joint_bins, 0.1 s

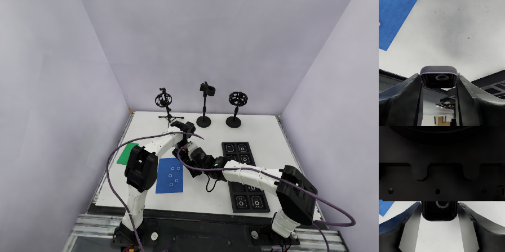R joints 53 100 67 -14 10 10, 287 40 94, 54 44 -72, 63 -77 0, 43. L joints -31 123 106 -76 9 -70, 307 56 87, -12 -9 -99, 63 -77 -1, 43. Camera -77 43 832, 66 2 -75, 0 -100 -3

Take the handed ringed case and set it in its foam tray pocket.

128 128 128 128 128 128 0 128 128 128 128 128 128 7
